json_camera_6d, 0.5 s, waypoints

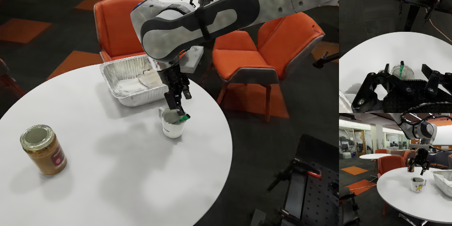R 57 -21 743, 39 76 51, -32 64 -70, 88. Camera 660, 7 -70 -71
{"arm": {"position": [0.057, -0.021, 0.743], "rotation": [0.865, -0.113, -0.489, -0.316, 0.636, -0.705], "gripper": 0.088}}

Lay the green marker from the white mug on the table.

{"arm": {"position": [0.064, 0.003, 0.765], "rotation": [0.850, -0.112, -0.515, -0.327, 0.654, -0.682], "gripper": 0.088}}
